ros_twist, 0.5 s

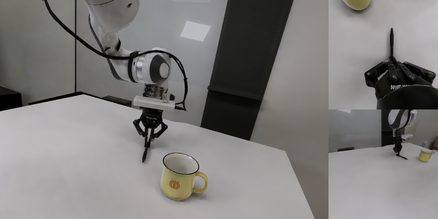R 700 -53 15, -20 -6 -98, -31 95 1, 10. Camera 116 -293 360, 90 30 -30, 35 -92 14

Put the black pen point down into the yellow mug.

twist: {linear: {x: -0.050, y: -0.045, z: 0.187}, angular: {x: 0.18, y: -0.41, z: 0.35}}
gripper: {position: 0.000}
